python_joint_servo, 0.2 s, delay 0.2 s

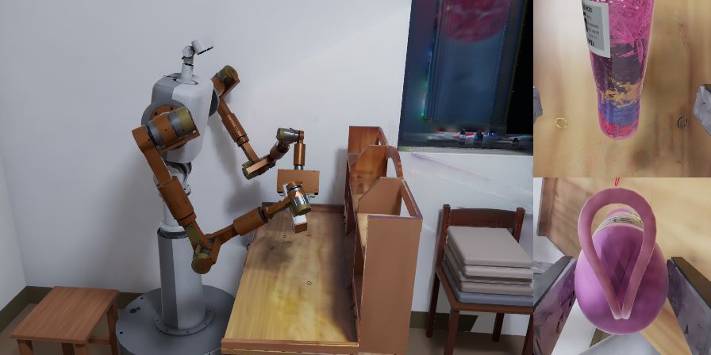R joints 127 -98 -72 -100 46 113 5, 376 -130 181, 0 72 -70, 31 -66 -68, 36. L joints 34 109 -56 -87 -33 98 19, 379 -57 179, -1 -47 -88, -100 1 0, 70. Camera 429 -1715 914, -9 93 -34, 100 10 0
right.servo_j([2.217, -1.704, -1.259, -1.749, 0.802, 1.970, 0.090])
right.gripper.move(0.036)
left.servo_j([0.585, 1.909, -0.976, -1.526, -0.574, 1.717, 0.339])
left.gripper.move(0.070)

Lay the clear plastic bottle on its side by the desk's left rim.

right.servo_j([2.141, -1.706, -1.173, -1.635, 1.030, 1.838, -0.030])
right.gripper.move(0.025)
left.servo_j([0.581, 1.858, -0.882, -1.478, -0.623, 1.601, 0.303])
